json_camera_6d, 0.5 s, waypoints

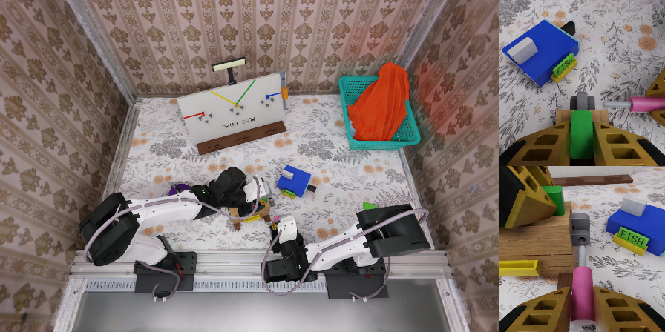R 96 190 902, -22 -57 79, 97 -23 11, 15. L 42 113 906, 76 13 64, 27 84 -48, 14. Camera 949, -3 -49 -87
{"right": {"position": [0.096, 0.190, 0.902], "rotation": [-0.118, -0.791, -0.601, 0.968, -0.227, 0.110], "gripper": 0.015}, "left": {"position": [0.042, 0.113, 0.906], "rotation": [0.599, -0.534, -0.597, 0.267, 0.836, -0.480], "gripper": 0.014}}

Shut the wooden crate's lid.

{"right": {"position": [0.092, 0.178, 0.909], "rotation": [-0.122, -0.778, -0.617, 0.965, -0.238, 0.108], "gripper": 0.000}, "left": {"position": [0.042, 0.113, 0.906], "rotation": [0.599, -0.534, -0.596, 0.267, 0.835, -0.481], "gripper": 0.004}}
